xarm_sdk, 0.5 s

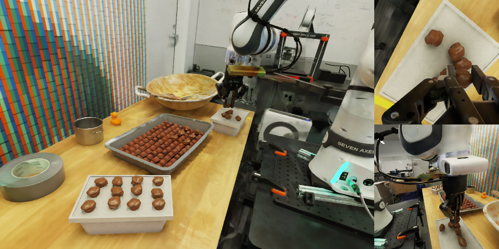R 395 -169 118, -1 0 -100, 81 59 -1, 24. Camera 213 680 414, 35 -83 -43, -90 -43 9
arm.set_servo_cartesian([394.9, -169.2, 117.6, -179.7, -0.4, 125.9])
arm.set_gripper_position(243)

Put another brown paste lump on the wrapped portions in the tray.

arm.set_servo_cartesian([392.1, -166.5, 120.5, -179.7, -0.1, 125.3])
arm.set_gripper_position(242)
